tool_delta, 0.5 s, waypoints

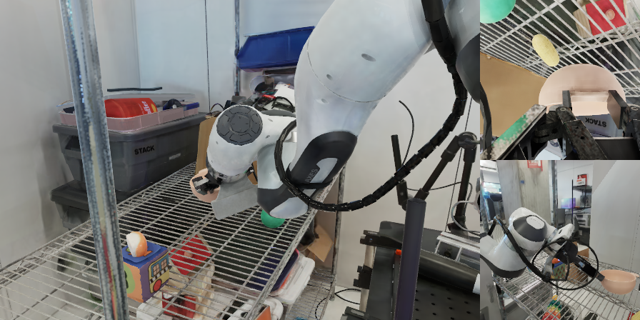R -50 338 826, -15 61 78, -91 23 -35, 42. Camera 469, 0 31 95, 100 0 0

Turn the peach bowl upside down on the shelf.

R474494495497503425460
